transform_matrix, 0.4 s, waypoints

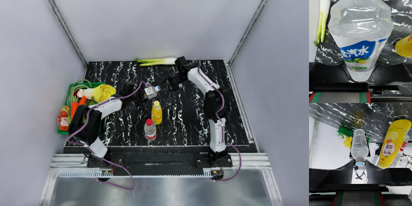R 382 -2 184, -7 77 -63, -88 -34 -32, 39. L 379 98 90, 50 -62 -61, -87 -35 -36, 55. Camera -176 9 958, 51 2 -86, 0 -100 -2
right matrix: 0.467 -0.882 -0.071 0.382 -0.533 -0.344 0.773 -0.002 -0.706 -0.323 -0.630 0.184; gripper: 0.039
left matrix: -0.009 -0.866 0.500 0.379 -0.704 -0.349 -0.618 0.098 0.710 -0.358 -0.607 0.090; gripper: 0.055

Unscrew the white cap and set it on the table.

right matrix: 0.482 -0.875 -0.051 0.378 -0.538 -0.341 0.771 -0.001 -0.692 -0.344 -0.635 0.190; gripper: 0.038
left matrix: -0.010 -0.866 0.500 0.379 -0.704 -0.349 -0.618 0.098 0.710 -0.358 -0.606 0.091; gripper: 0.044
